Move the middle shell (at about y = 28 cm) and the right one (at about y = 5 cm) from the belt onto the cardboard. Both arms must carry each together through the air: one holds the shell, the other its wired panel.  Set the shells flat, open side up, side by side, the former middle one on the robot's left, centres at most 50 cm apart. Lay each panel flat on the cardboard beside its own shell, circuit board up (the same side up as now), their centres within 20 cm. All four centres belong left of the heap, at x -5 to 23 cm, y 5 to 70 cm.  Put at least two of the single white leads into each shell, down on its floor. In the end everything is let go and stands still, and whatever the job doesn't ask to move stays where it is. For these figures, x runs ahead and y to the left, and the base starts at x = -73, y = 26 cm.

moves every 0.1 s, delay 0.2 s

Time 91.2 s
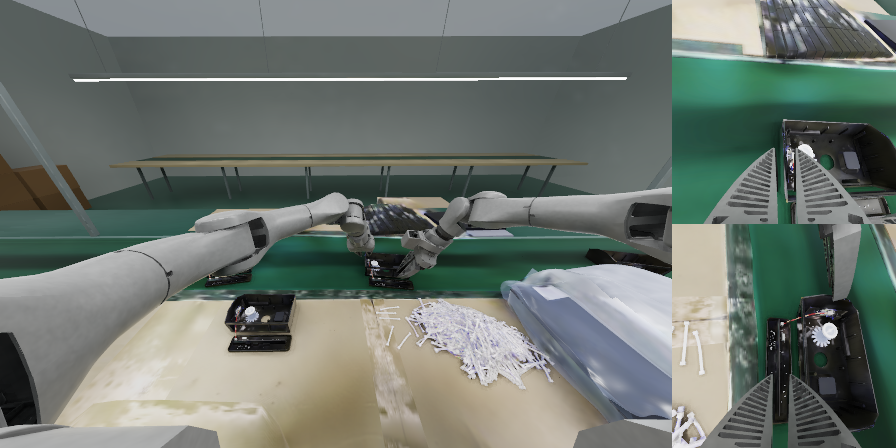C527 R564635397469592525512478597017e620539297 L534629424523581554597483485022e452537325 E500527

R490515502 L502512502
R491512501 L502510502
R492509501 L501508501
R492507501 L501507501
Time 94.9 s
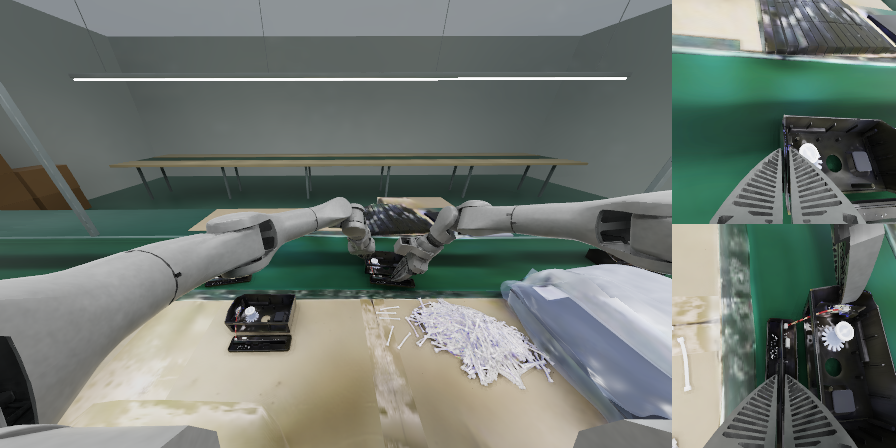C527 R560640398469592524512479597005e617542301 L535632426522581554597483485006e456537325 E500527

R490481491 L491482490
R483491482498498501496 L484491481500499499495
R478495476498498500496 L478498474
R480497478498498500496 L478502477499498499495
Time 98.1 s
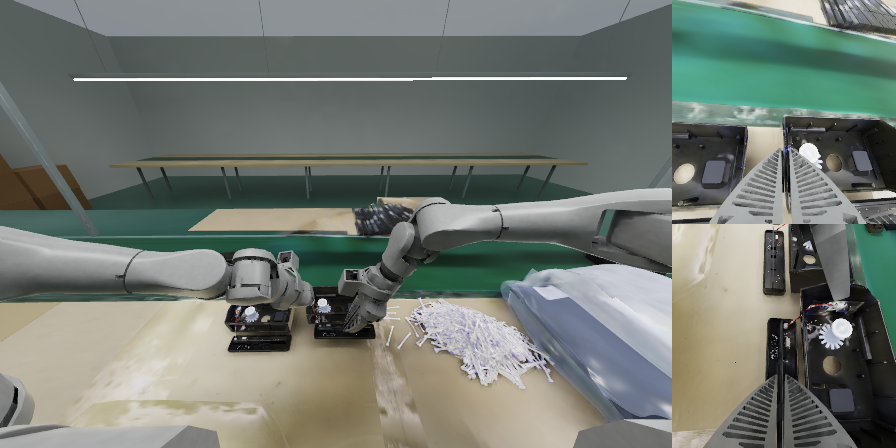C527 R508635339465593506499493600005e612544305 L479628361515581557599483498006e389524293 E500527

R496509496499499501496 L500509499
R497510497 L500510499e505498507
R496508497 L500508500e505495508
R495507497 L501498507
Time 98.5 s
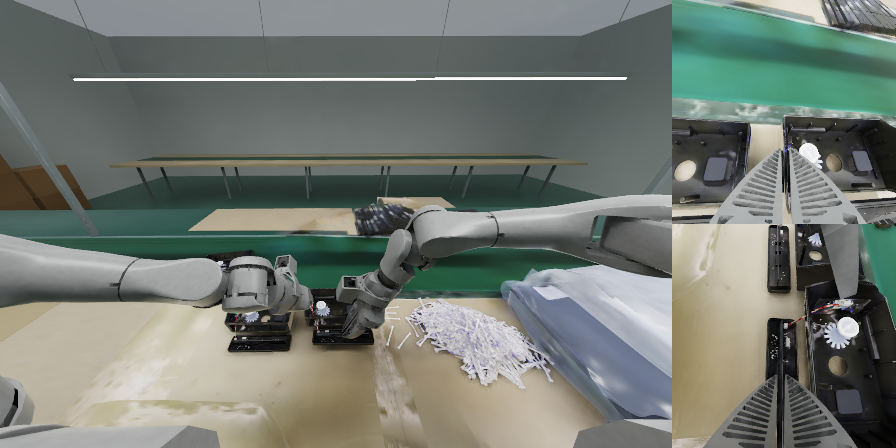C527 R507638337465594506498493600005e611546305 L478631360515581556598483499006e389525293 E500527

R495506498 L501499506
R496505499e498498503 L501503502
R496504499e498497503 L501503501
R495501500 L501503501e506494508
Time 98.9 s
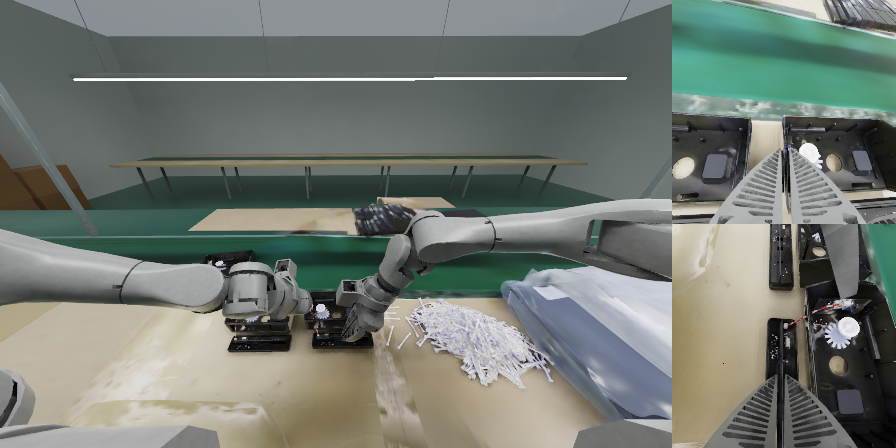C527 R507641337465594505498494600005e611547305 L478633360515581557598483498006e390524294 E500527

R496502499 L500503502e507492509
R496501499 L501498505
R496500500 L500498504
R496500500 L500499502
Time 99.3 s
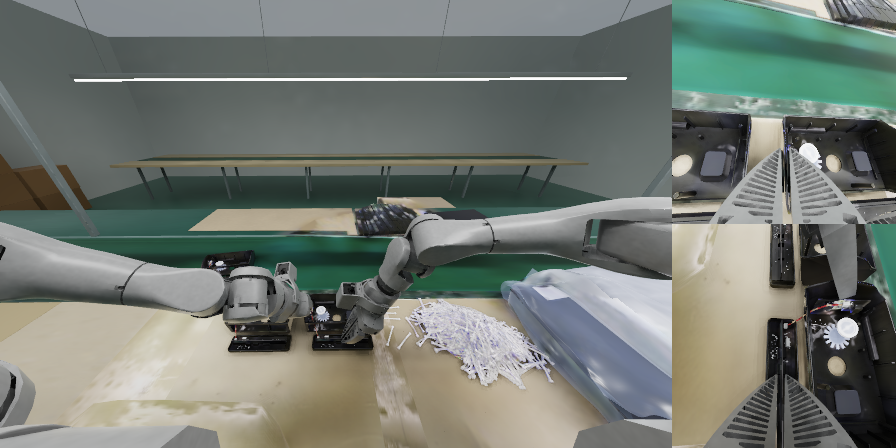C527 R507642337465594505498494600005e611547305 L478635360515581557598482498006e391523296 E500527

R496500499
R496500499
R498500499
hold
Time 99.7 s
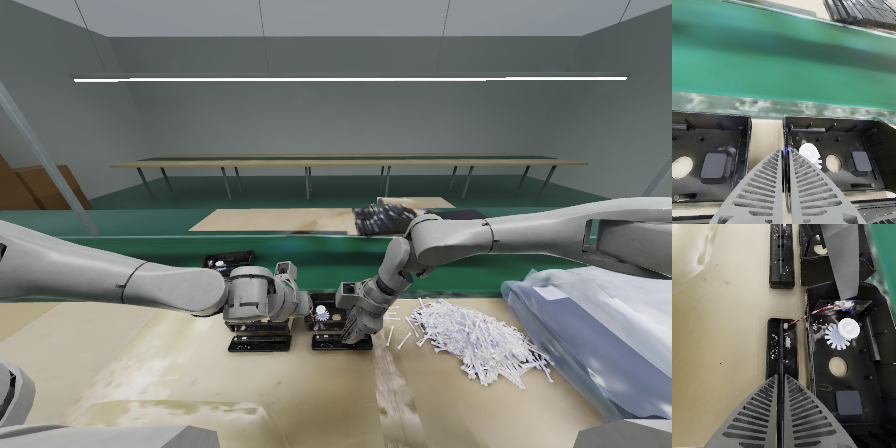C527 R506642337465593505498494600005e611547305 L478635360515581557598483498006e392522296 E500527

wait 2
R500500500499500500514 L501500500500500500515
R500500500499500500509 L501500500500500500515
R500500500500500500507 L500500500500500501513
hold
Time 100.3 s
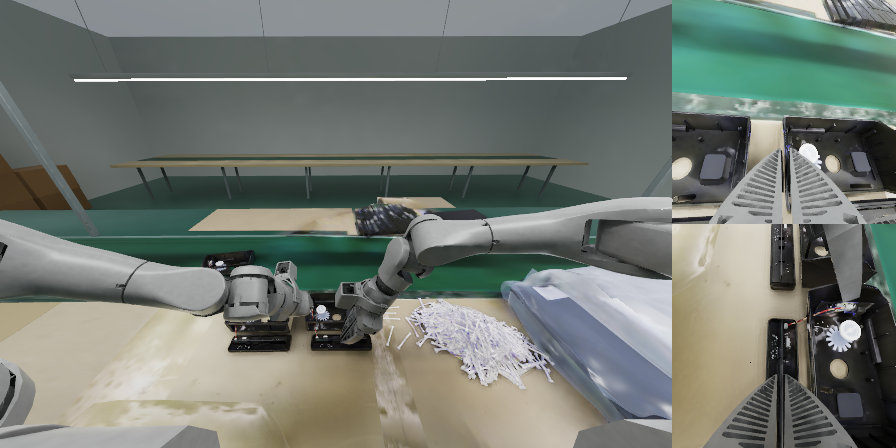C527 R506642337464593505498494600010e611547305 L478634360516580557598482498012e392522296 E500527

hold
hold
hold
R505490500 L500491504
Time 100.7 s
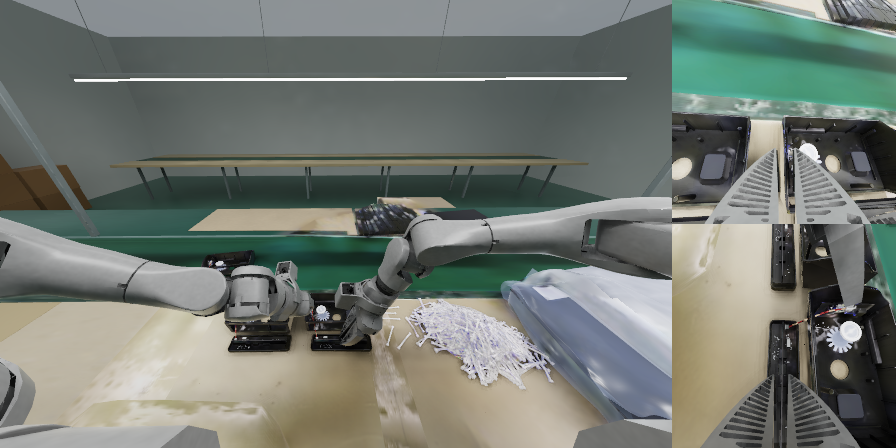C527 R506642336464593505498494600013e611547305 L478634360515581557599483498019e392522297 E500527

R509479500 L500482508
R515466499 L500470513
R520459500500500498500 L499464516
R522468505500501497500 L495467516
R522479510500501496500 L491473514e497475489
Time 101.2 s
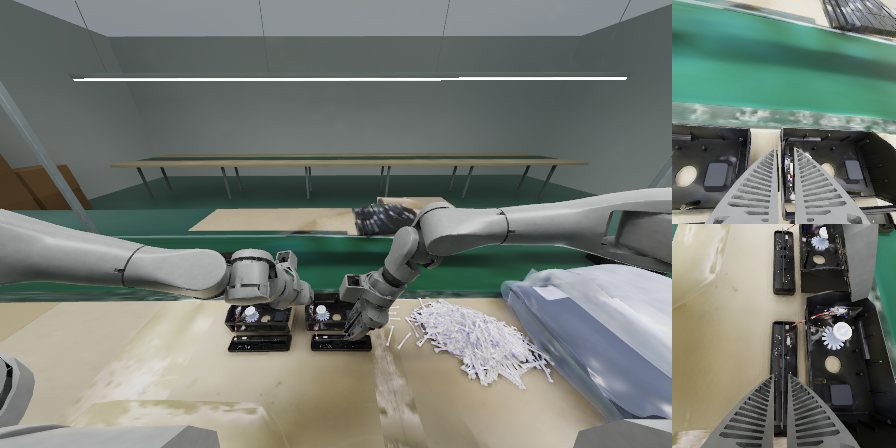C527 R510633335464593504497494600013e614542304 L478626364515581557598483499019e391517295 E500527

R526490515499502493500 L484476513e494476483
R532497521499503490500 L480470518
R528500519499502491500 L481475516
R527500519498502492500 L480478513
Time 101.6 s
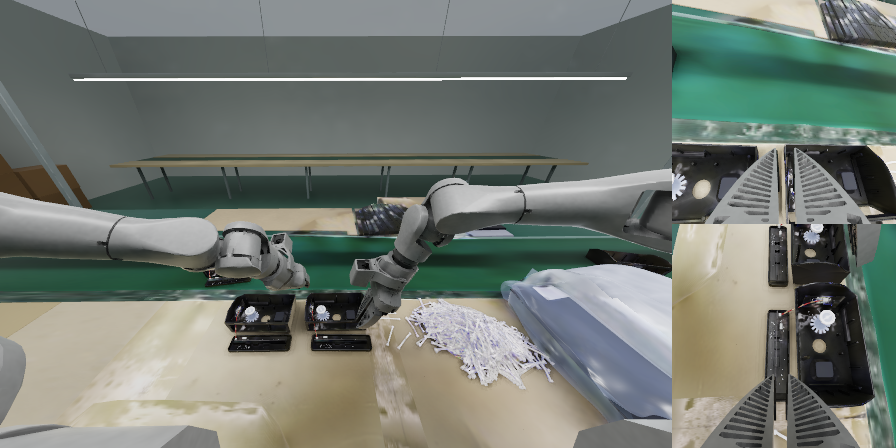C527 R519626339471596504499496600013e615536304 L474616368515581557599483498019e389509290 E500527

R529500521498502491500 L478477513
R531500524499503489500 L476475515e494487479
R520499516499502493500e491483509 L484483510e498486488
R519500515499501494500e492483507 L483478514
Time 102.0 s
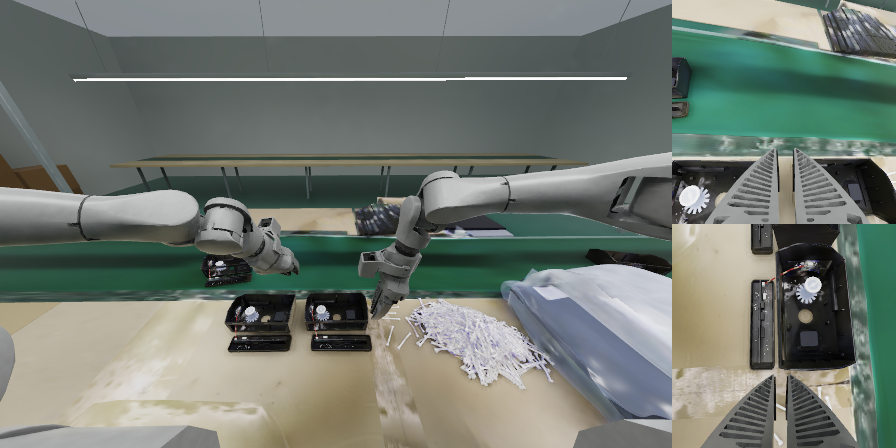C527 R530627347483599501501499600013e613531307 L465608373515581557599483499019e386506282 E500527

R521500519499501493500 L478478514
R526501522499502491500 L473478516
R515500513500501494500 L483485510
R509503510500501496500 L481490511e500491493
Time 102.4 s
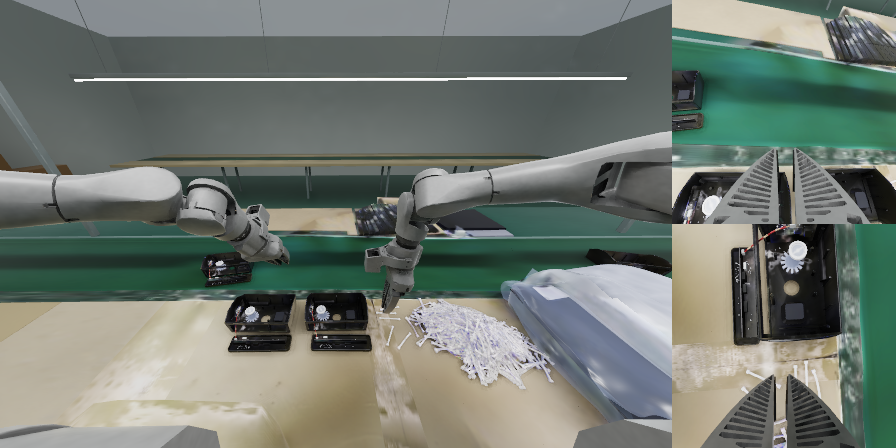C527 R540629353494600499504501600013e609526310 L457601378515581557599483498019e384502276 E500527

R512508509499501496500 L475491514e501490493
R513508508499501496500 L473484518
R506510504e495496504 L472491517
R502513502e496498503 L469497517
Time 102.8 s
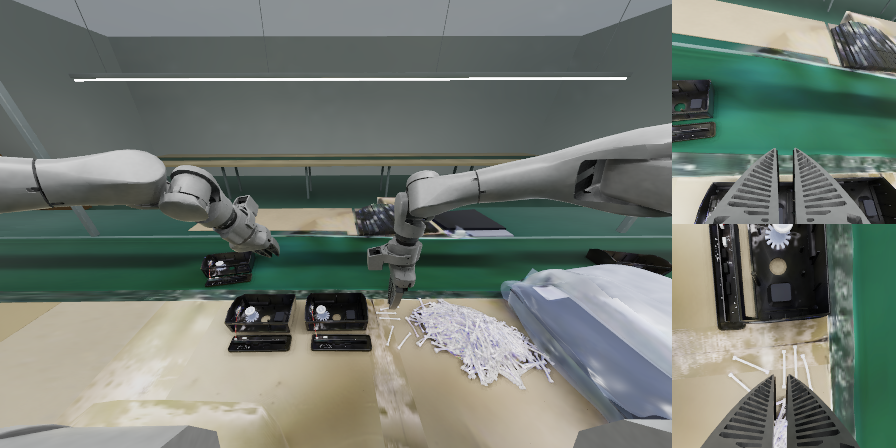C527 R546631358501600499506501600013e606525312 L449596383515581557598482499019e384500273 E500527

R498506503 L477499511
R498508501 L477499511
R498513499 L472500515e504490503
R498516497 L467500517e506488505
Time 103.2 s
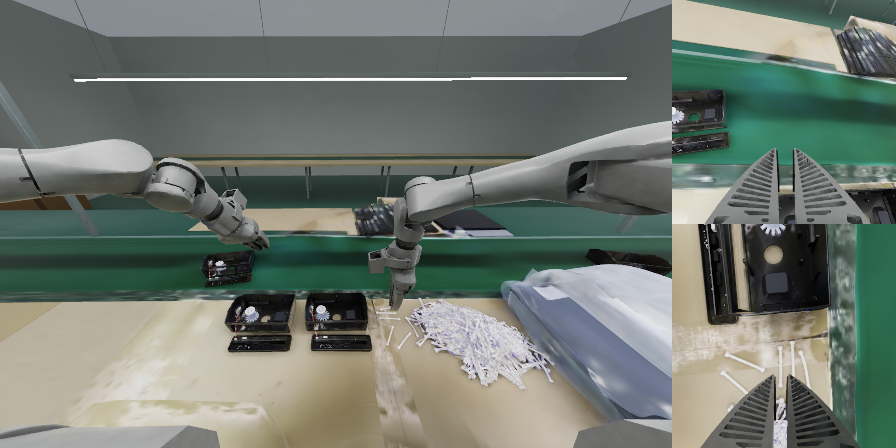C527 R547635359502600499506501600013e605525313 L439595389515580557598482498019e384499272 E500527

R499512497 L477495514
R499510498 L481498510
R499509499 L482502507
R499508499 L482503506
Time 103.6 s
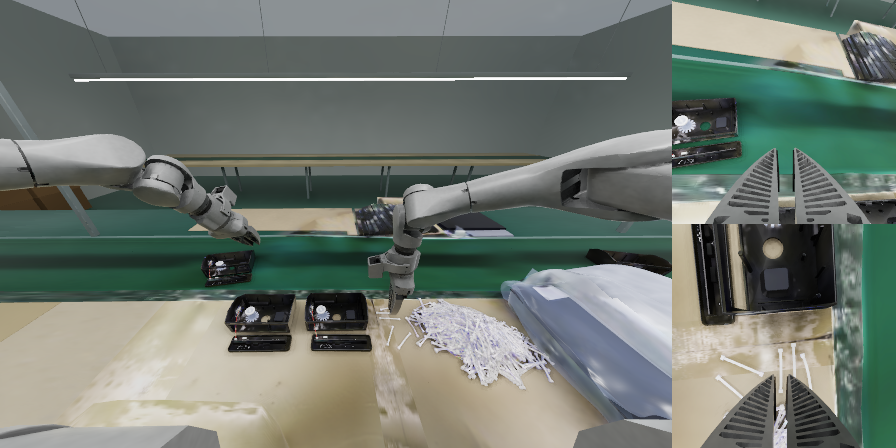C527 R547639359502600499506501600013e605527313 L430594395515580558598482498019e385497273 E500527

R499507500e496499503 L486503505e506491506
R499506500e496498503 L488503504e506489506
R497502501 L490496507
R498502501 L491497506
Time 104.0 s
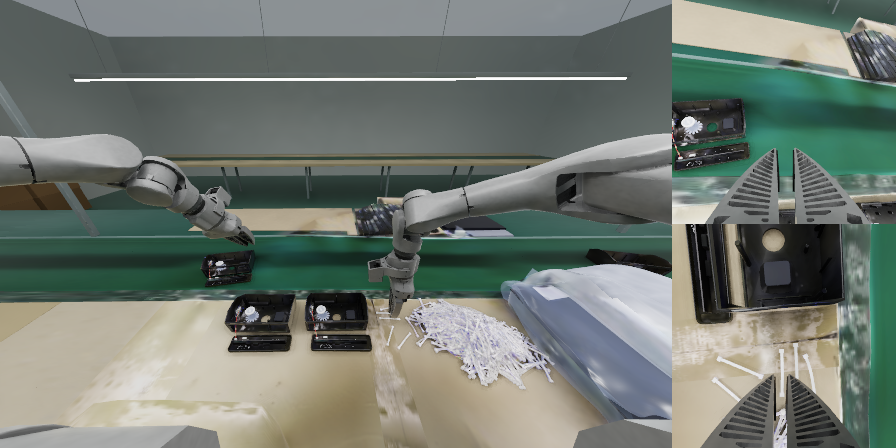C527 R547643358502600498506501600013e604528313 L424595397516581557598482498019e386495275 E500527

R499502500 L492501503
R499503499 L493502502
R498503498 L494503501
R498503498 L494504500
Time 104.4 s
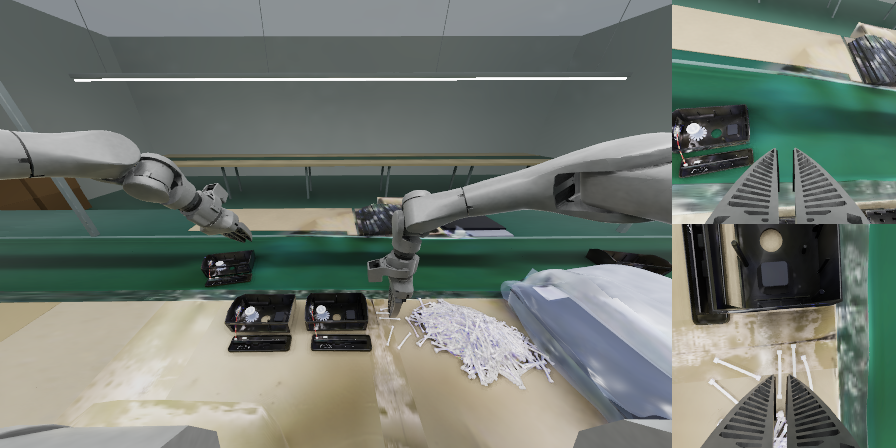C527 R547643359502600499506501600013e604528314 L421593400515580558598482498019e387493276 E500527

R499503498 L495503500e504494504
R499502499 L497503499e504495503
R499502499 L498498502
R499501499
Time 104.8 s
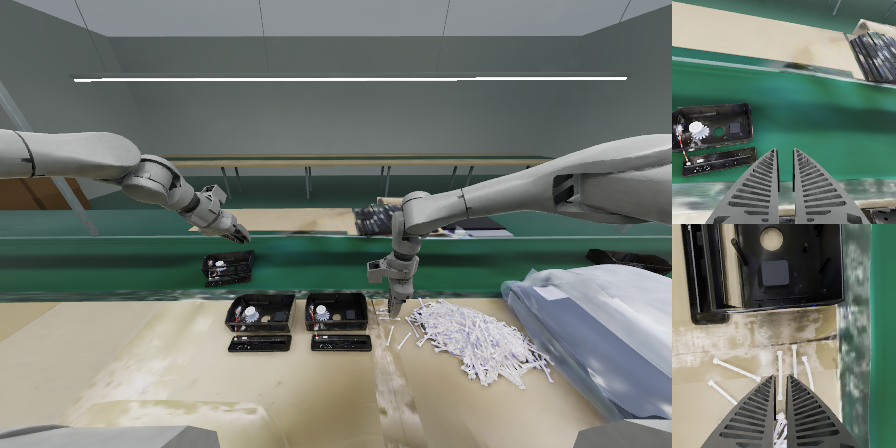C527 R547644359502600499506501600013e604529314 L419595400515581557599483498019e388492277 E500527

R498501498
R498501498
R499501498
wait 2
R499503499
R499505500500501500500
R499506500
R499505501500502499500
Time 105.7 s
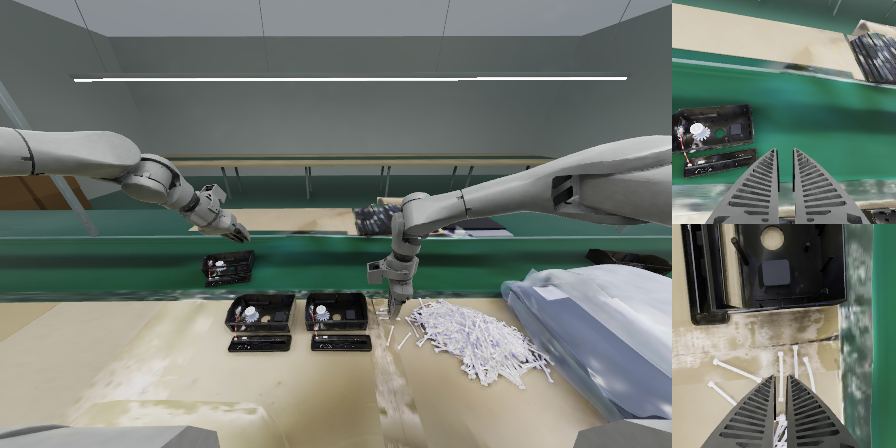C527 R547645358502600499506501600013e604529314 L419594400515581557599483498019e389492277 E500527

R500503501
R501503501
R501503501
hold
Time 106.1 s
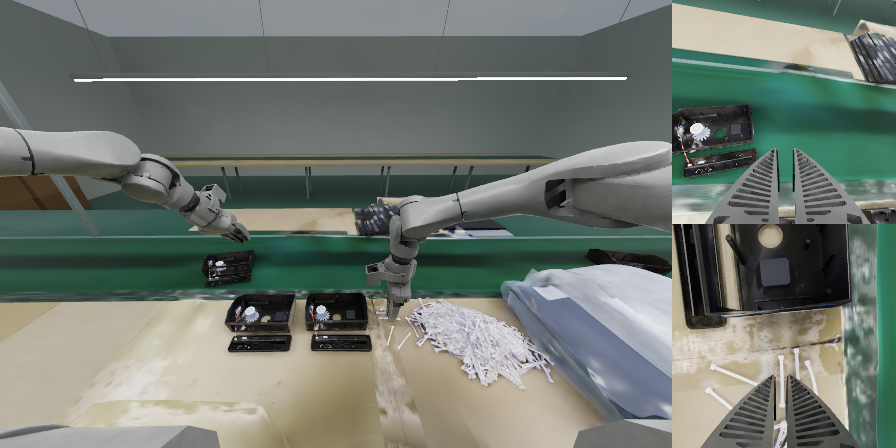C527 R546647358502600498507501600013e603531314 L419594400515581557599483498019e389492277 E500527

hold
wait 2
R501500501500501500494
R501500501500501500494
hold
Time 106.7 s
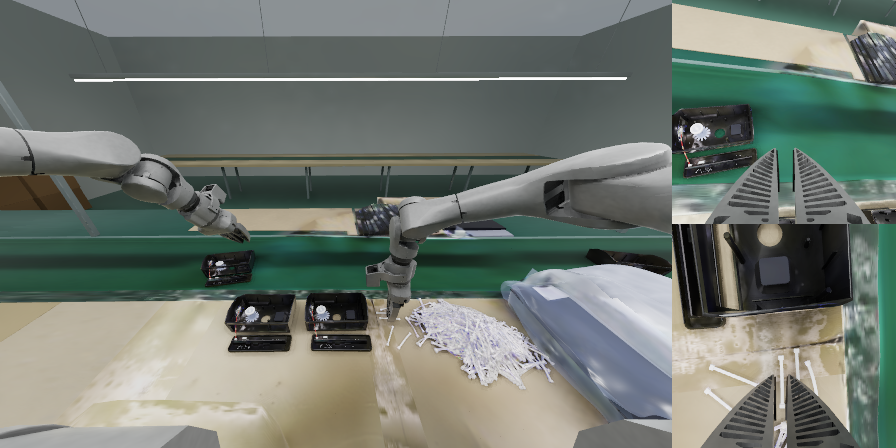C527 R546647358503600499507501600010e602531314 L419594400515581557599483498019e389492277 E500527

hold
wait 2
R500490500500500500496
R500480500
R495463503501499500500
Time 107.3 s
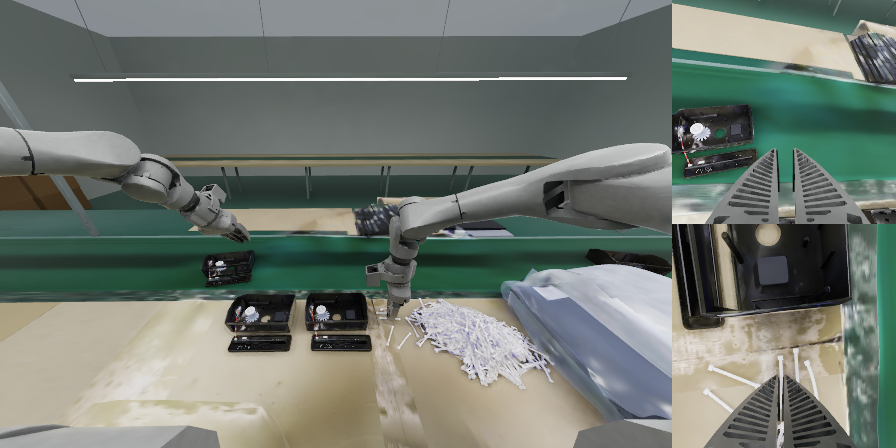C527 R546647358503600498508502600004e602530314 L419594400515581557599483498019e389492277 E500527

R491452506503499500498
R481453510505498500498
R475458512506498500498
R483476507504498499498
